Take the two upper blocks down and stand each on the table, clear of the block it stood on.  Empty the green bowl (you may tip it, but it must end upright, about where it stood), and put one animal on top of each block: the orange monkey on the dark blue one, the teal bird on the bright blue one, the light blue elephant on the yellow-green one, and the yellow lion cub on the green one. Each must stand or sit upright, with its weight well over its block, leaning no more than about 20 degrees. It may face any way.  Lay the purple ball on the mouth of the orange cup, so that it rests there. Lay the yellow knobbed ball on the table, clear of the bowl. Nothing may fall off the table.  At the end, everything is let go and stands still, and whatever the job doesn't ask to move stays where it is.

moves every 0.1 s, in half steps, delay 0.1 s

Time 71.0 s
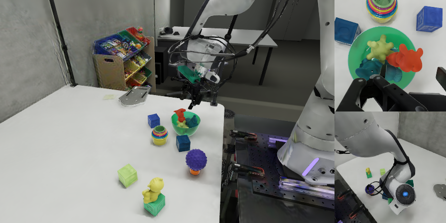C534 R523628455459591490456490589082e579479400

R488542514475502517500
R484556518478502517500
R477564510487500512500
R467568500494500505500
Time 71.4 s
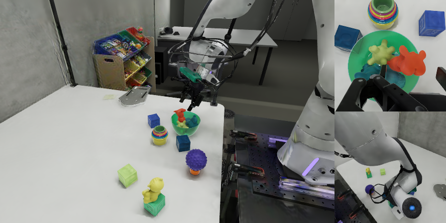C534 R522635456453586480458497591082e578484405

R469550496
R475530496
R486512502
R491502505
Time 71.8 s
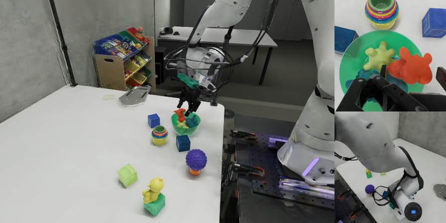C534 R519640455452585479457499590082e576488408

R498500504
hold
R501504499501500499460
R503504497500500500460
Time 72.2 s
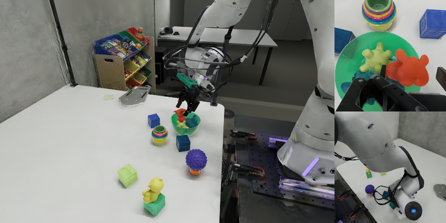C534 R518639456452585480457497590079e575488408

R503504497500500500460
R503502497500500500460
R504502499500500500460
R503502497500500500460
